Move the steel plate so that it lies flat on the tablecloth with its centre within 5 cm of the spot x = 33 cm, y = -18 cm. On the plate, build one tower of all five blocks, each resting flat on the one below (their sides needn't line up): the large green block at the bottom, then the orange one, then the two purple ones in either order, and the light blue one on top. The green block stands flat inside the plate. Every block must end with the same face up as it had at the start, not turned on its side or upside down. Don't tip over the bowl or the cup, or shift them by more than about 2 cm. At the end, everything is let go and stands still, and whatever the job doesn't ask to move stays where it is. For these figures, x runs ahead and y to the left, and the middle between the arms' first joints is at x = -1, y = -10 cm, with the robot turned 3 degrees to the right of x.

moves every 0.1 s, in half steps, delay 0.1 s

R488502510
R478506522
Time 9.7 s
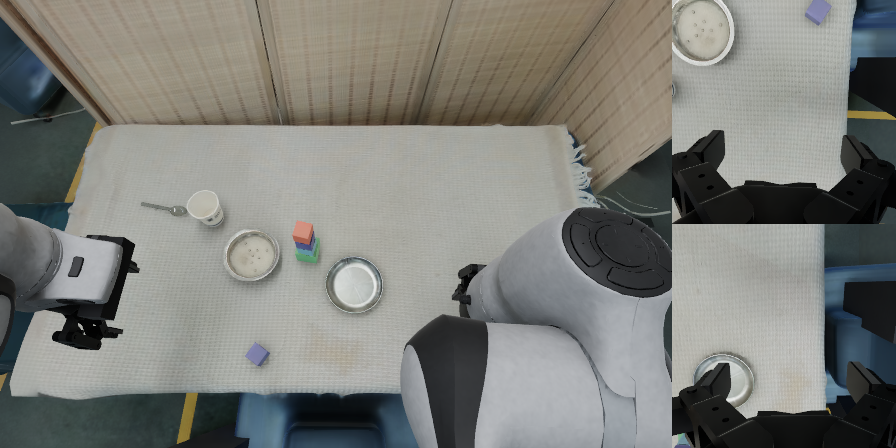C567 R544645264500600498493498400085e536559148 L419642275501600501495501400085e411560155

R456510541
R434516557500504500500
R427520562
R420526568495504502500
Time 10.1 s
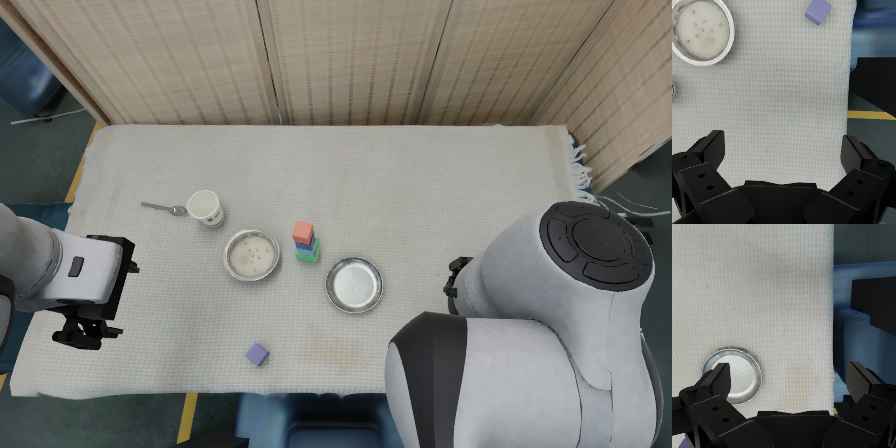C567 R540645268501600500492500400085e536558150 L419642275501600501495501400085e411560155

R420528572495504502500
R418528576494504504500
R435522559496504504500
R435522559496504504500
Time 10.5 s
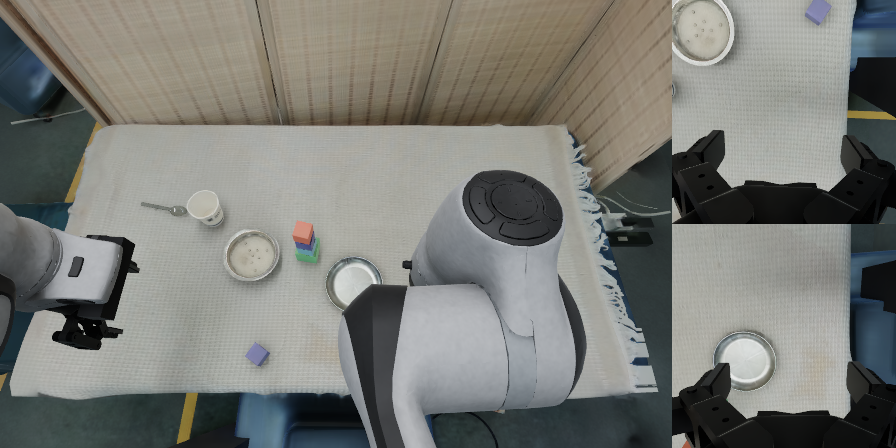C567 R530647277501600500491500400085e536554160 L419642275501600501495501400085e411560155

R431522562496504503500
R422522568496504503500
R433520554
R430524557496504503500
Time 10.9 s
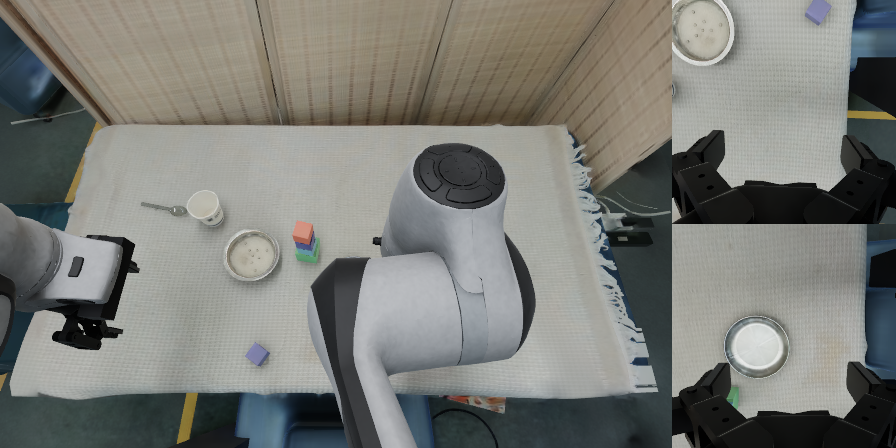C567 R522649284501600500490501400085e535552169 L419642275501600501495501400085e411560155

R428526560496504503500
R422526568496506503500
R435522555496504503500
R433524559496504503500
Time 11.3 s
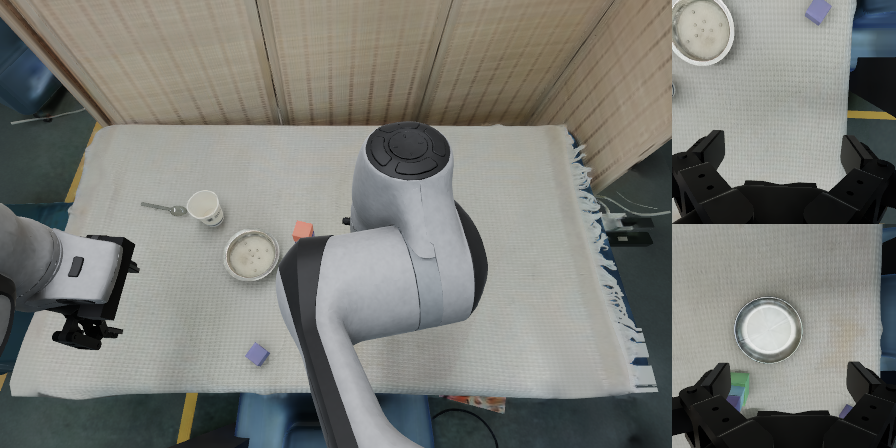C567 R513651291501600500489501401085e534551179 L419642275501600501495501400085e411560155

R431524562
R424526568
R438522554
R436526558498504499500
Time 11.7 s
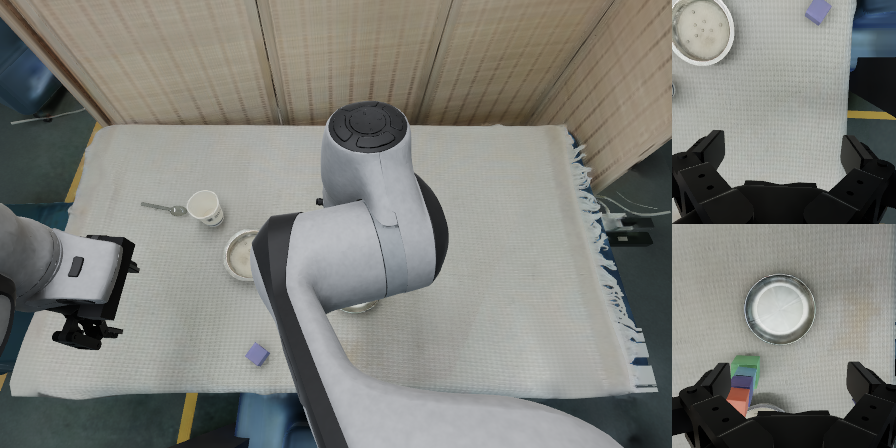C567 R504653299499600500488500401085e533552188 L419642275501600501495501400085e411560155

R436526562
R430526570
R445524558
R440526562499502497500
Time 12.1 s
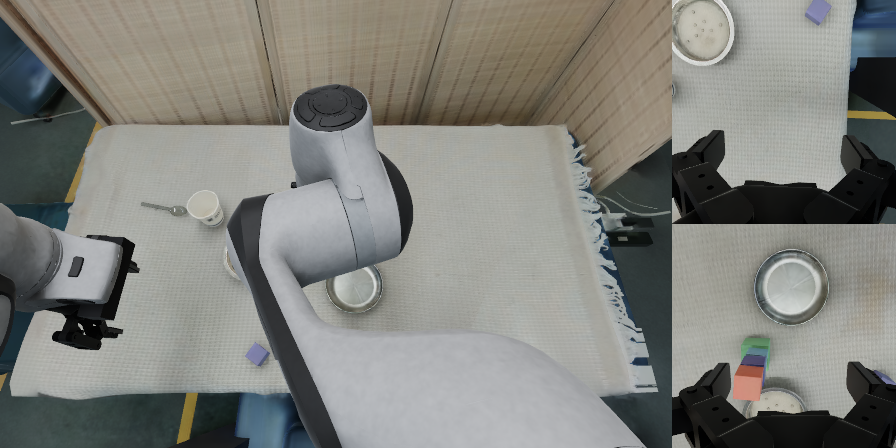C567 R494655307499600500486500401085e532553199 L419642275501600501495501400085e411560155

R439528566
R431530573499504497500
R444526559
R452542552
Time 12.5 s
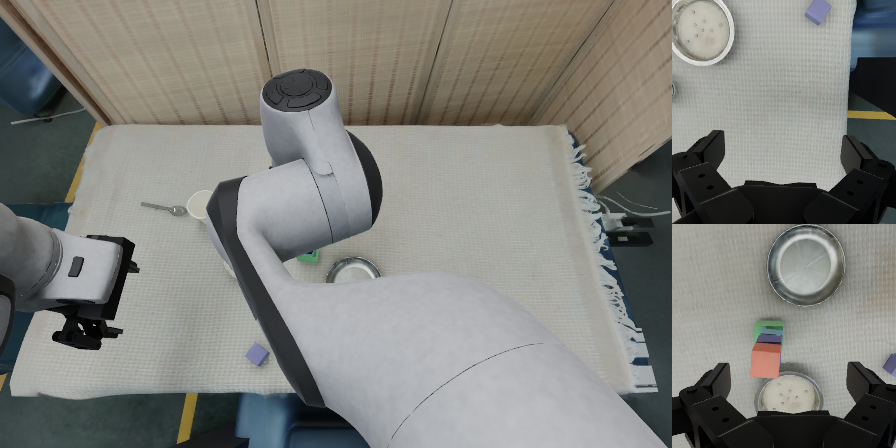C567 R487657313499600500485500401085e530556207 L419642275501600501495501400085e411560155

R464552542497504496500
R470556539
R472554535
R476546531
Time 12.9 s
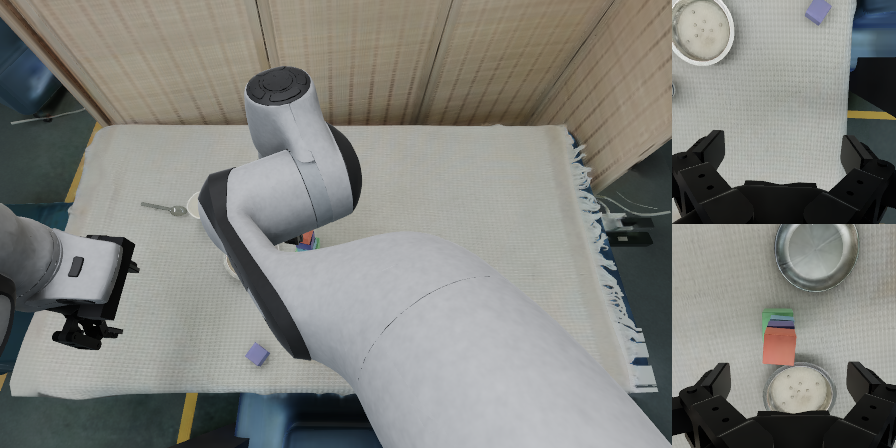C567 R482662318499600499484499401085e529559215 L419642275501600501495501400085e411560155

R482540522
R488534514
R494530508
R497528505
